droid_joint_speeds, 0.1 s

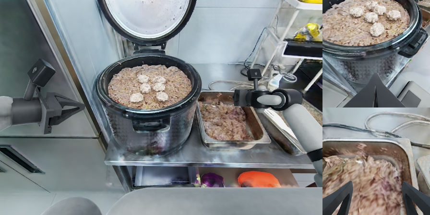R joints 0 39 2 -118 51 51 19, 585 -291 170, 77 -1 -64, 0 -100 1, 64. L joints 57 59 98 -145 73 43 -59, 358 271 338, 59 -64 -50, -74 -67 -1, 0. Torso joints 709. Base. Camera 65 61 635, 70 0 -71, 0 -100 0

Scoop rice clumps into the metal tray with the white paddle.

[0.00, 0.00, 0.00, 0.00, 0.00, 0.00, 0.00, 0.30, 0.00, 0.00, 0.00, 0.00, 0.00, 0.00, 0.00, 1.00, 0.000, 0.021, 0.018, 0.00]
